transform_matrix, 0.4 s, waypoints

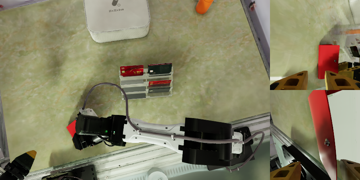R 130 216 52, -14 68 -72, 11 -71 -70, 48. L 124 390 93, 59 -55 -60, 24 -59 77, 21. Camera 144 17 808, 16 -4 -99, -23 -97 0
right matrix: 0.984 0.115 -0.136 0.130 0.177 -0.709 0.682 0.216 -0.019 -0.696 -0.718 0.052; gripper: 0.048
left matrix: 0.775 0.235 0.587 0.124 0.594 -0.590 -0.547 0.390 0.218 0.772 -0.597 0.093; gripper: 0.021

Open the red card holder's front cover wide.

right matrix: 0.985 0.110 -0.131 0.123 0.170 -0.705 0.688 0.233 -0.017 -0.701 -0.713 0.076
left matrix: 0.775 0.236 0.587 0.124 0.595 -0.587 -0.550 0.390 0.215 0.775 -0.595 0.093; gripper: 0.022
